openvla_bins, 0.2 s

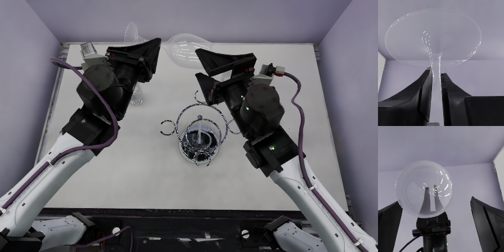R 34 -143 542, -37 -85 37, 3 39 92, 86. L -83 -196 551, 25 -91 34, -1 -35 -94, 10. Camera 850, -1 -35 -94

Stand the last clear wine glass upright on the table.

123 124 129 128 128 127 255 128 128 128 128 128 128 0
